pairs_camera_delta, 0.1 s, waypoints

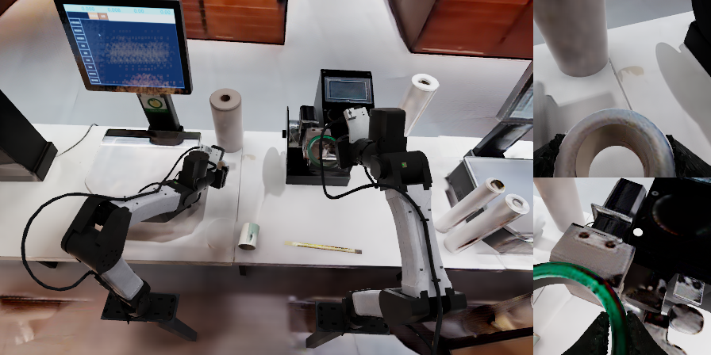R 187 -86 762, -27 -28 92, 94 -28 19, 14. L -161 -37 1013, 30 -35 89, 93 32 -19, 60. Camera 1000, 3 -55 -83

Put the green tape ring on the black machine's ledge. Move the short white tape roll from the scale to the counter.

R: position x=+33 y=-18 z=-19 rotation rx=-0.6 ry=+0.8 rz=+2.0 grip=-13 | L: position x=+33 y=+6 z=+22 rotation rx=+1.8 ry=+0.4 rz=-0.4 grip=-20
